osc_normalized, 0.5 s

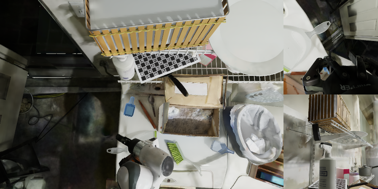R 410 179 207, 20 58 -79, 36 70 61, 62. Camera 486 82 1202, 16 1 -99, 6 -100 0

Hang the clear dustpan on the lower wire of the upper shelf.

[0.111, 0.248, 0.033, 0.216, -0.166, -0.364, -0.39]
